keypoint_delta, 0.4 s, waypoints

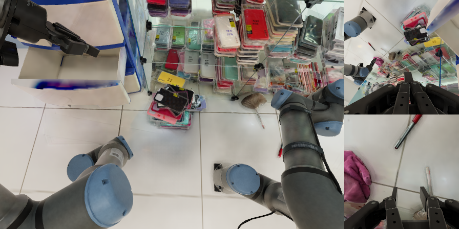R 587 825 279, 4 100 2, -98 5 -21, 40. L -201 373 301, 60 79 11, -57 32 76, 0. Camera 945, 0 94 33, 100 -1 0

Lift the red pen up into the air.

R534602394493503461488498530 L500500500500500500500500500
